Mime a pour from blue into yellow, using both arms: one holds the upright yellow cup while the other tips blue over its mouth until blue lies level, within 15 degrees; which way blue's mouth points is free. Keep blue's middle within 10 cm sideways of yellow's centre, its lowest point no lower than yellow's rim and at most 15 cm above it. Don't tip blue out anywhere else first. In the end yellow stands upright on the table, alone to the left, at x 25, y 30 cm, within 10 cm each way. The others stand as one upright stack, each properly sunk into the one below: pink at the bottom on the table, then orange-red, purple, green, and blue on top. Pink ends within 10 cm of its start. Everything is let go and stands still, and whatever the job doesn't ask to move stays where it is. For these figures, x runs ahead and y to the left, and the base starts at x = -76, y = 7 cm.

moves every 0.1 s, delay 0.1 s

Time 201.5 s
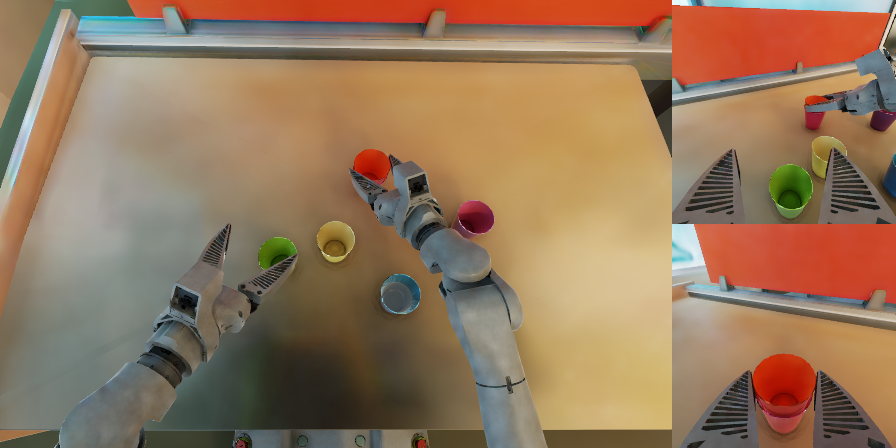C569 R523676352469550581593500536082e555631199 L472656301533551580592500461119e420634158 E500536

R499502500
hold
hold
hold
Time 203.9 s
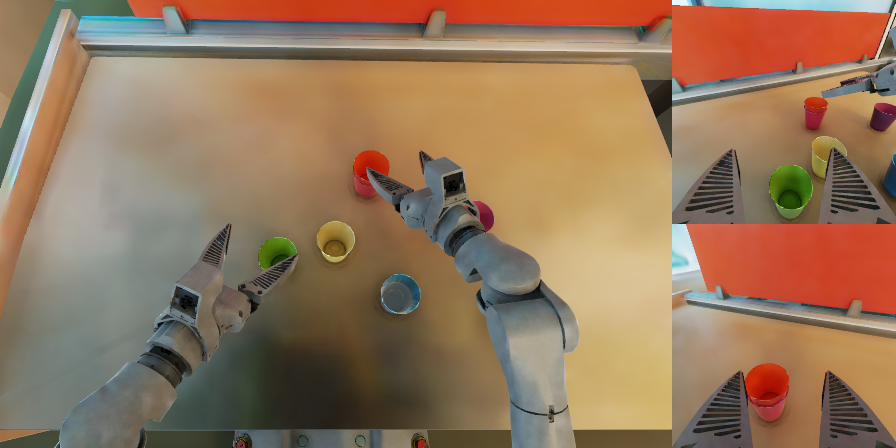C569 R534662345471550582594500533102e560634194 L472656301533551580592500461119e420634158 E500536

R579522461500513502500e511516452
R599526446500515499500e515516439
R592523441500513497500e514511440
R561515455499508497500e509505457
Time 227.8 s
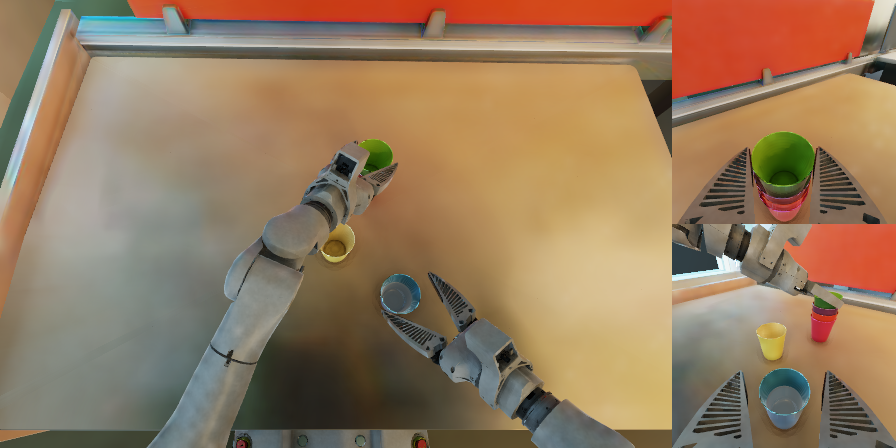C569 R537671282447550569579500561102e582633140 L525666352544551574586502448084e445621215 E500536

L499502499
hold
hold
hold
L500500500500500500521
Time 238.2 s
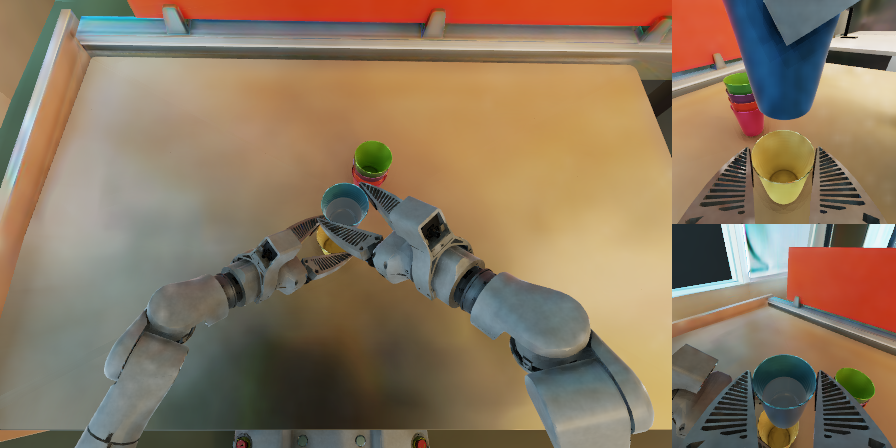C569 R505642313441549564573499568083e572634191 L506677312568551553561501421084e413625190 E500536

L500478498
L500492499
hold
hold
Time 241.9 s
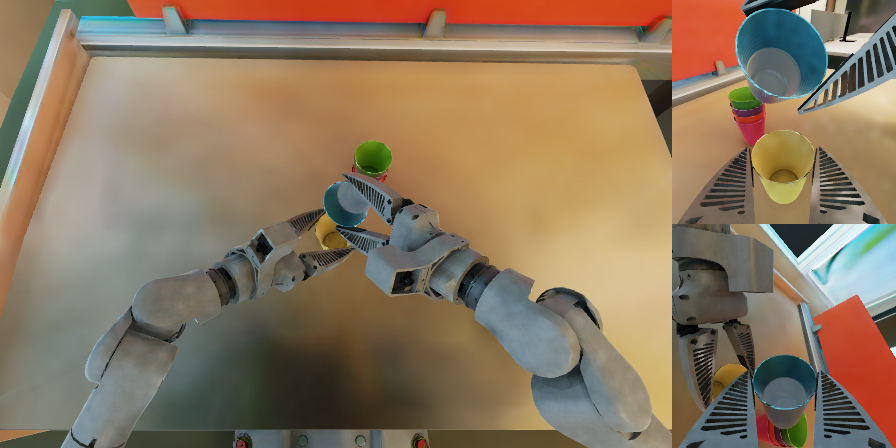C569 R506641314441549564517430570083e602622191 L506669311568551553561501421084e411624190 E500536

R496503496470524532490
R496503495470524532490
R495502496475520527490
R493502495480515522490
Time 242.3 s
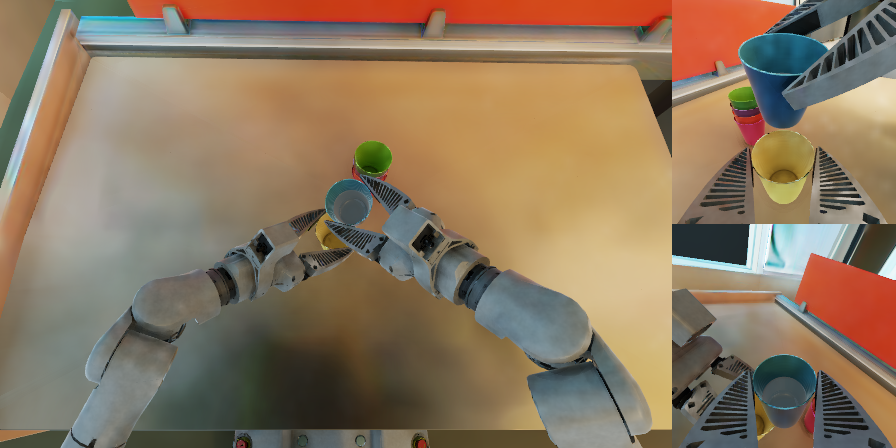C569 R507641314441549564564479574083e583632190 L506669311568551553561501421084e411624190 E500536

R494500496489508512490
R495501496496502504490
R499501498
hold
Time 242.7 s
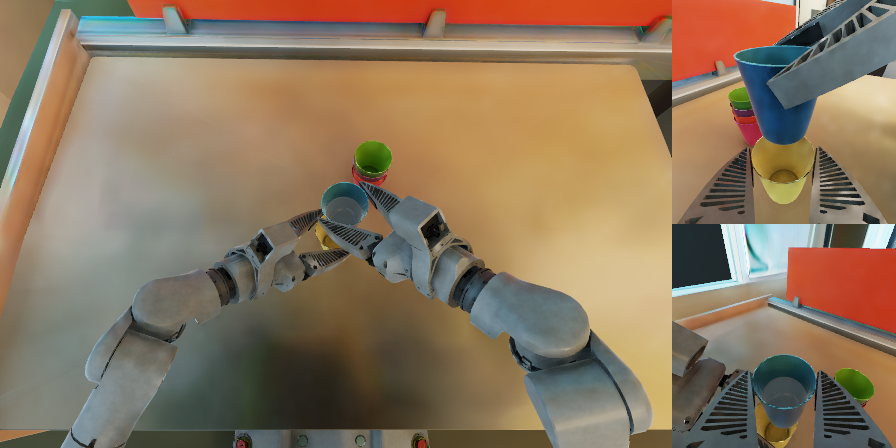C569 R505641313441549564573499568083e572634190 L506669311568551553561501421084e411624190 E500536

hold
hold
hold
hold
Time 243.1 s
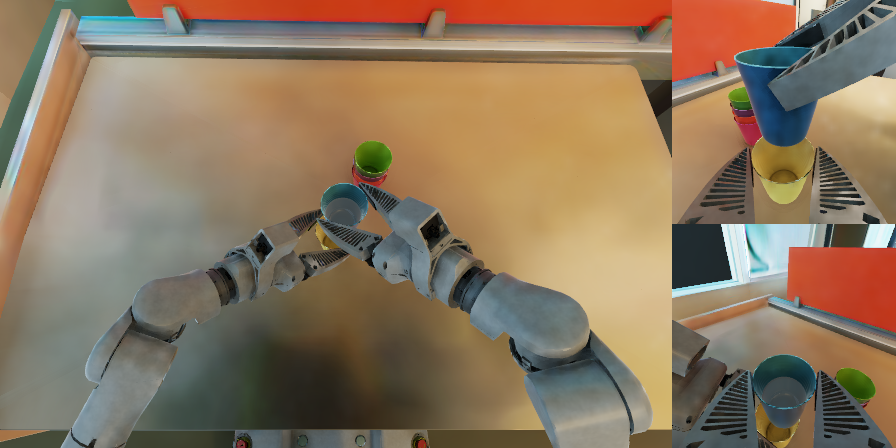C569 R505642313441549564573499568083e572635190 L506669311568551553561501421084e411624190 E500536

hold
L484501513500495500490e500500499
L440504543501482500490e500501496
L389511567501469500490e500503492
L360520563500463500490e500504490
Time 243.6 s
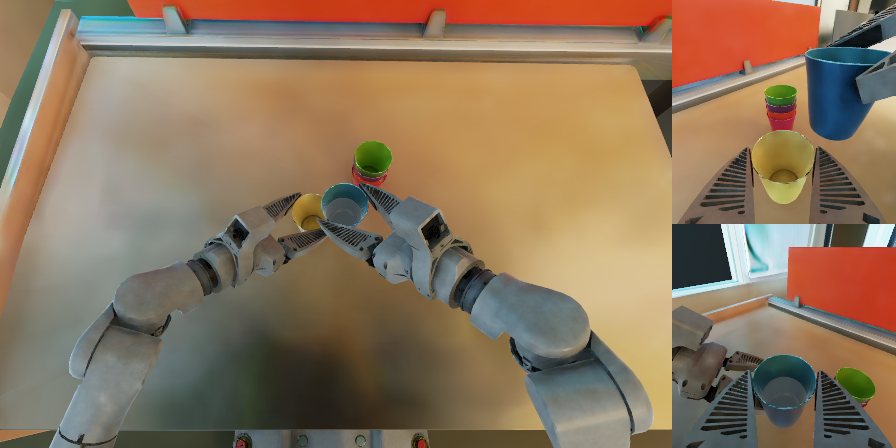C569 R505642313441549564573499568083e572635190 L487669324557550565574502433084e411624189 E500536

L366524542499466500490e501504490
L410521518498477500490e501503493
L466512504499491500490e501502497
L495505499
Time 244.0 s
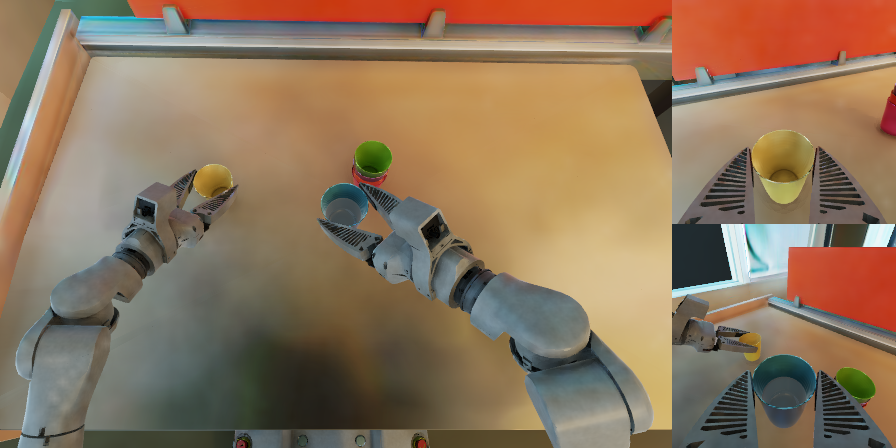C569 R505642313441549564573499568083e572635190 L441676340527550582595502468083e410625186 E500536

L501502499
hold
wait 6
R505499511500503500490e496499505
R517497539501510501490e486496516
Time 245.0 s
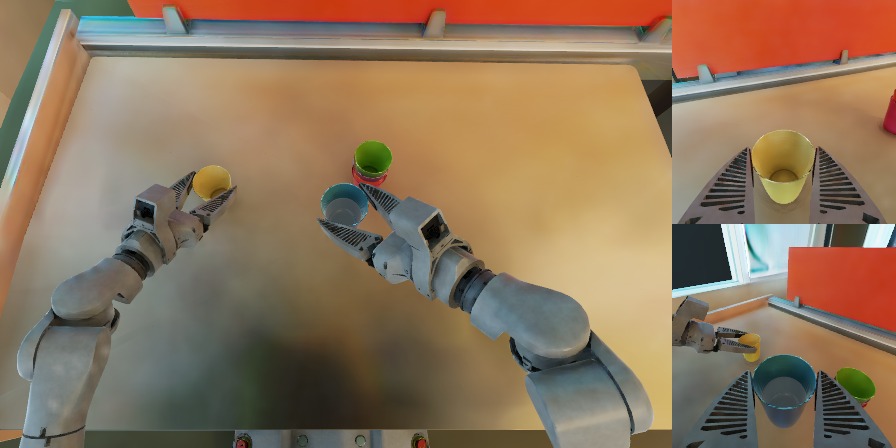C569 R506642314442549565574499567083e570634193 L441677340526551582595502468083e411625185 E500536

R529496567501517501490e474491528
R534495580501520501490e465485536
R530494576501520501490e463481537
R519495560500516500490e467481531
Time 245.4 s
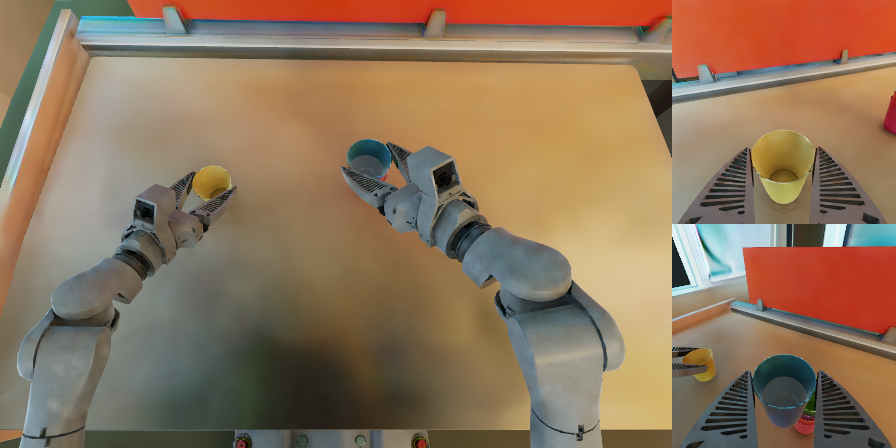C569 R518642339458549576588500548083e562631200 L441677340526551582595502468083e411625185 E500536

R509495536500510500490e478485521
R502495516500504500490e490493509
R500497505
R501498502
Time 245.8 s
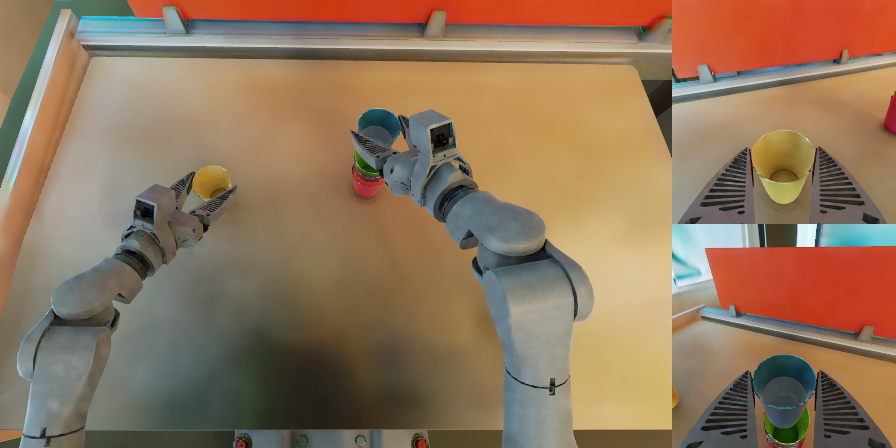C569 R521641352467549581593501538083e554626208 L441677340526551582595502468083e411625185 E500536

R502500501
R502500501
R502500501
hold
hold
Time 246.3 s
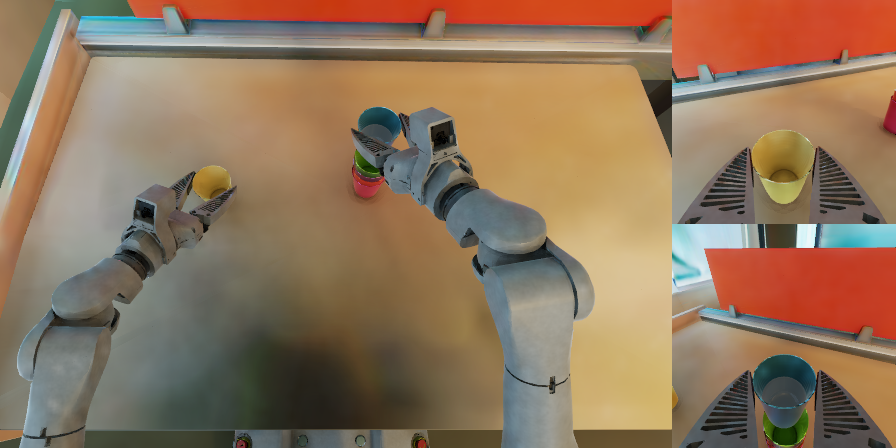C569 R522641352467549581593500537083e554626208 L441677340526551582595502468083e411625185 E500536

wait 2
R501506500 L500502500
R501512500 L500503500
R501515500500500499490 L500504500
R501516500 L500504500
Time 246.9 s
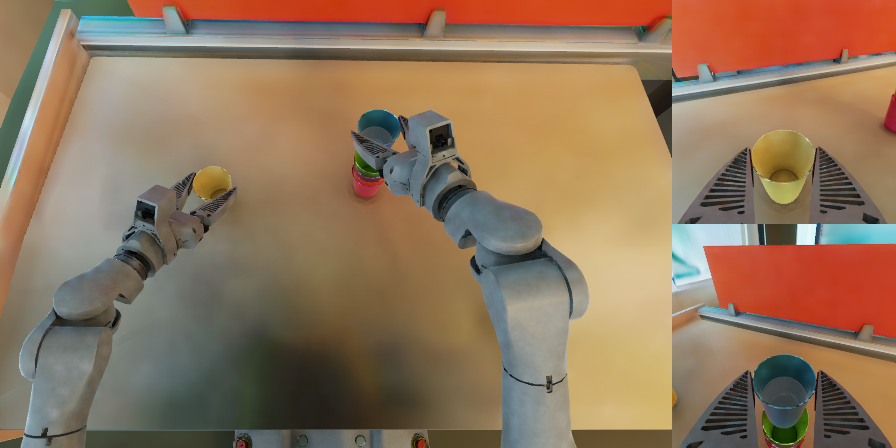C569 R522644352467549581593500537083e554626208 L441678340526551582595502468083e411626185 E500536

R500516500500499499490 L500504500
R499516500 L500503500
R499515500499499499490 L500503500
R498511499 L500502500
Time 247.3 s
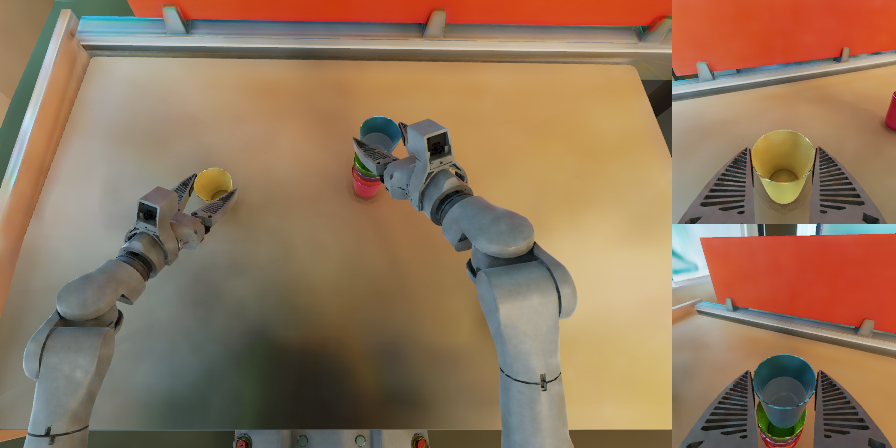C569 R523650353468550580593500537083e555627206 L441679340526551582595502468083e411626186 E500536

R498508499 L500502500
R497508499 L500502500
R497511499 L500502500
R497510499 L500502500
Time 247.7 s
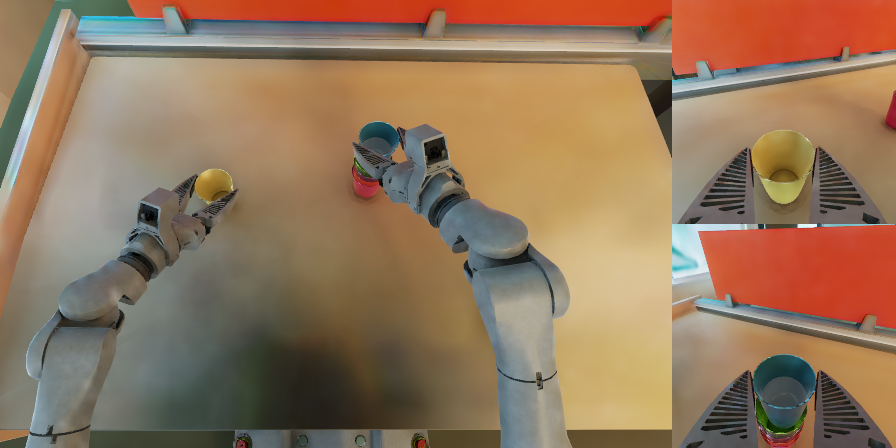C569 R523653353468551580593500538083e555628206 L441680340526551582595502468083e411626186 E500536

R498509499 L500502500
R498508499
R498507499 L500501501
R498507499
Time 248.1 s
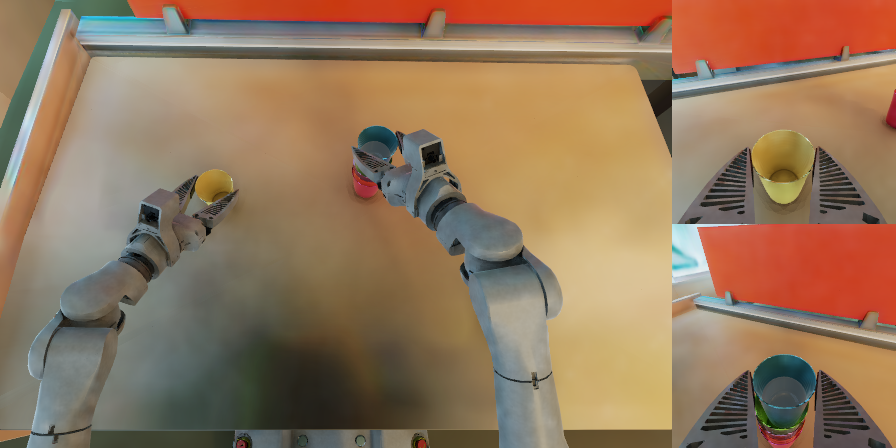C569 R523656353468551580593500538083e555628205 L441681340526551582595502468083e411626186 E500536

R498506499 L500500501
R498506499
R498505499 L500499501
R498505499
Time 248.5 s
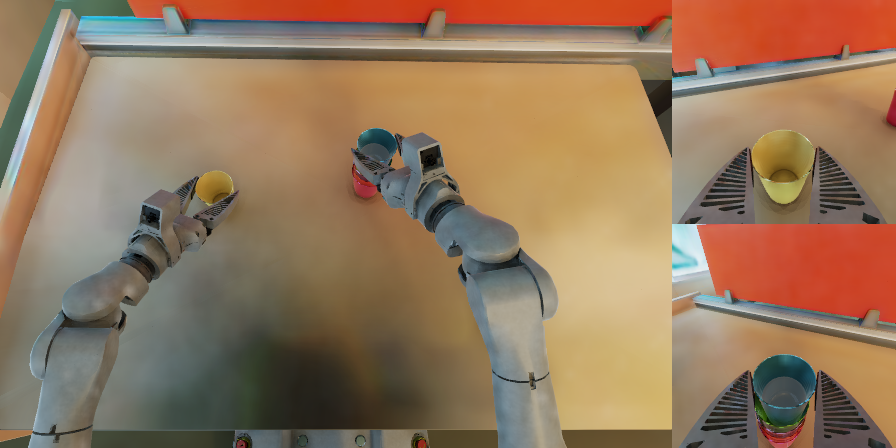C569 R523658353468551580593500538083e555629204 L441682340526551582595502468083e412626186 E500536

R498504499
R498504499 L500499501
R498504499
R498504499 L500499501
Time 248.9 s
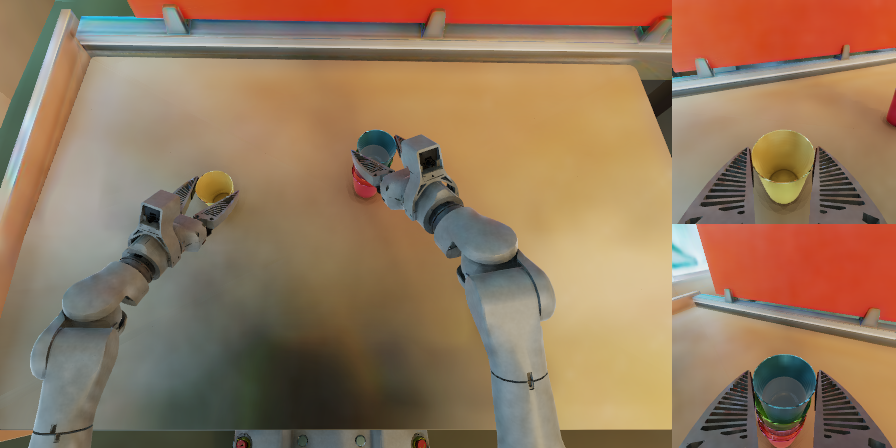C569 R523659353468551580593500538083e555629204 L441682340526551582595502468083e412626186 E500536

R498503499
R498503499 L500500500
R498504499
R498504499 L500501500
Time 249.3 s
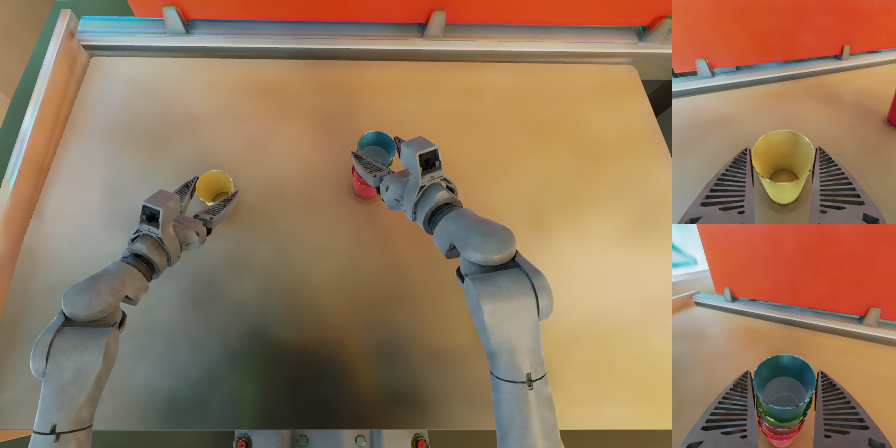C569 R523660353468551580593500538083e555629203 L441682340526551582595502468083e412626186 E500536

R498504499
R498503500
R498504499 L500501500
R498503499
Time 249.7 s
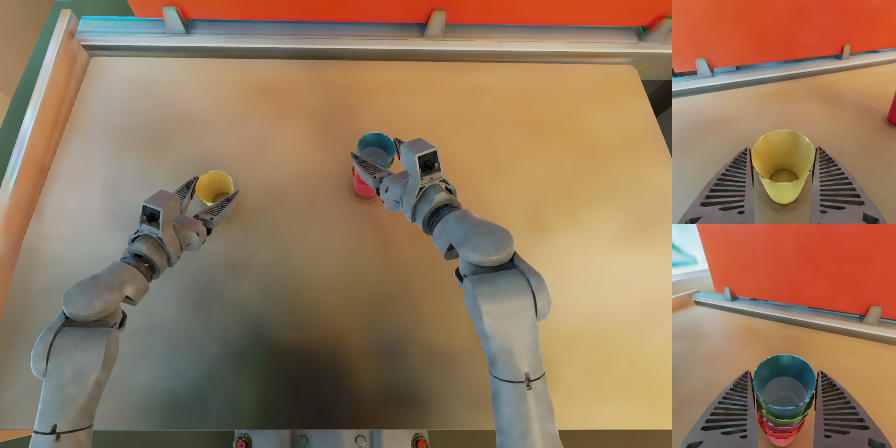C569 R523662353468551580593500538083e555629203 L441682340526551582595502469083e412626186 E500536

R498502499
R498501499
R498501499
R498501499
hold
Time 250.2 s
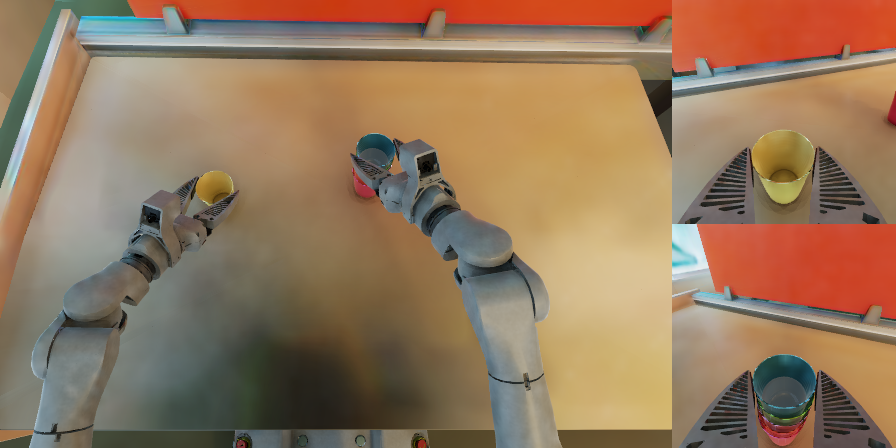C569 R523662352468551580592499538083e555629203 L441683340526551582595502468083e412626186 E500536

hold
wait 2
R500499500500500500521 L500499500500500500521
R500499500500500500521 L500499500500500500521
R502488495500500500515 L499488495500500500515
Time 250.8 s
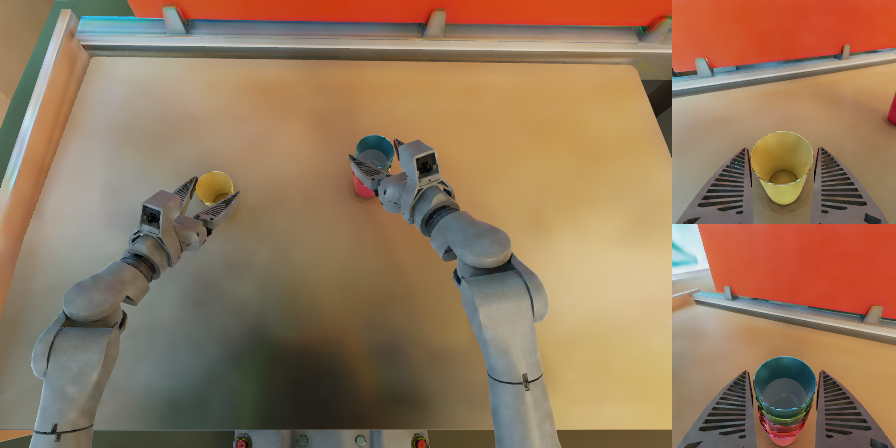C569 R522662352468551580592499538101e555630202 L441682340526551582595502468100e411626185 E500536

R504476490 L497477490
R510471476 L491472474
R516470465 L488470462
R516475464 L489476461
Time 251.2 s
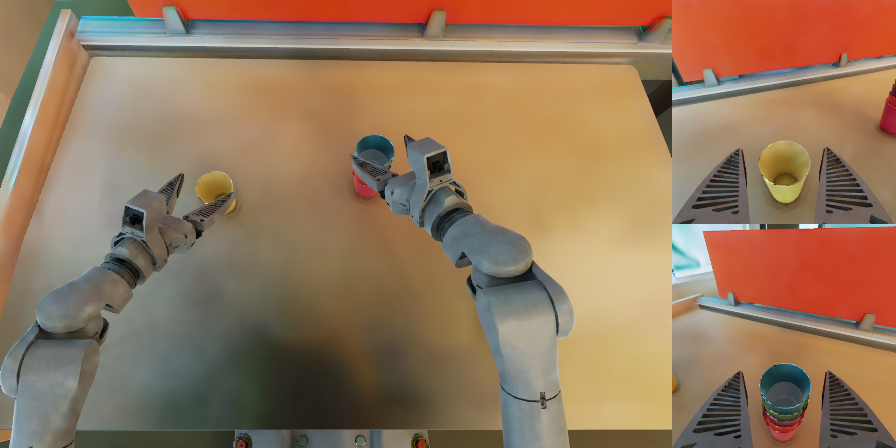C569 R526650344468550580592498538102e558631200 L437669332526549583595503469102e408626178 E500536

R513479468 L492482464
R506489481 L496492478
R501498493 L500501491
R499502497 L501503497
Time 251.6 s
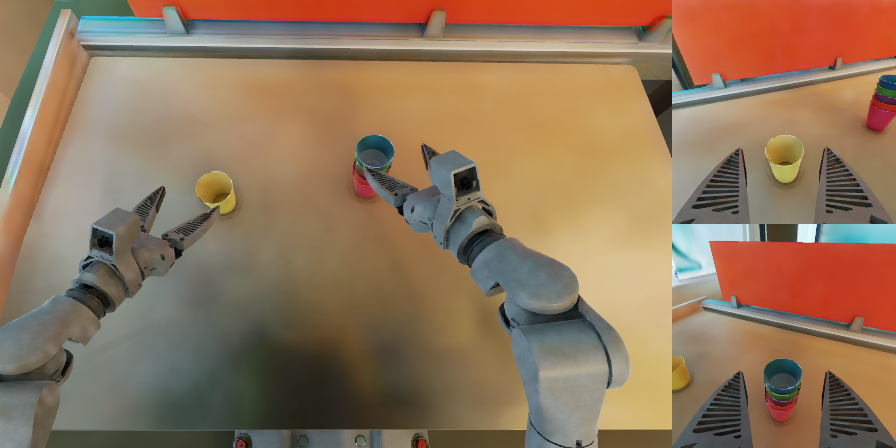C569 R529644337468550580593498538102e560633196 L435664324526550583595503469102e406625170 E500536

R499502498 L501502498
R499502498 L501502498
R499502498 L501502498
R501501498 L500502498
R500501499
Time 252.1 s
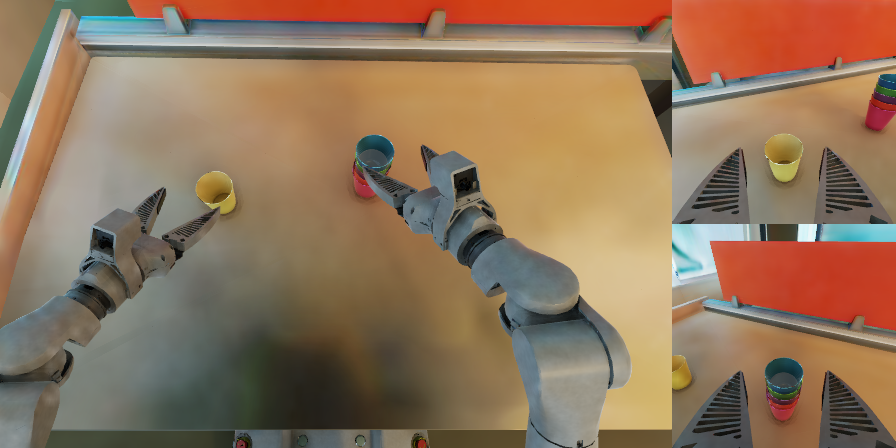C569 R529645337468551580592499538102e560633196 L435665324526550582595502468102e405625170 E500536

hold
hold
hold
hold
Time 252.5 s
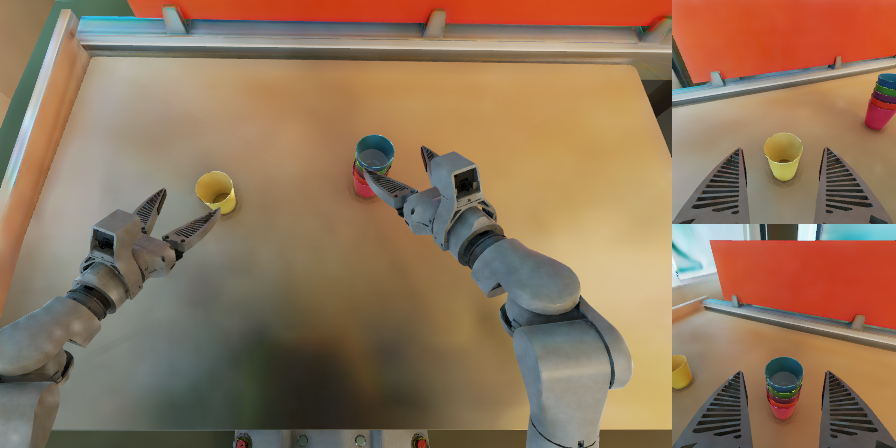C569 R529645336468551580592499538102e561633196 L435665324526551582595502468102e405625170 E500536

hold
hold
hold
hold
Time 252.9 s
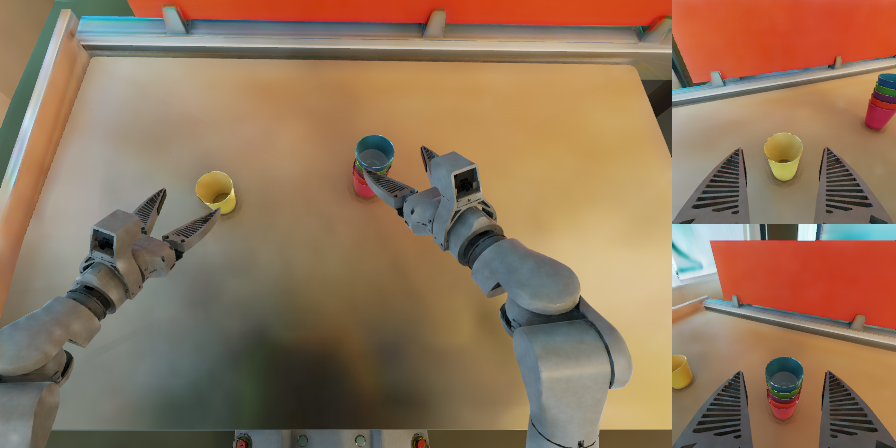C569 R529645336468551580592499538102e560633196 L435665324526551582595502468102e405625170 E500536

hold
hold
hold
hold
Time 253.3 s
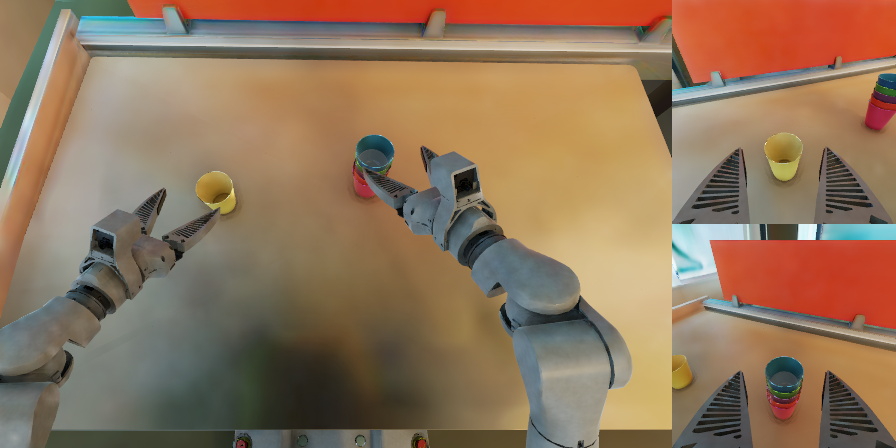C569 R529645336468551580592499538102e560633196 L435665324526551582595502468102e405625170 E500536

done
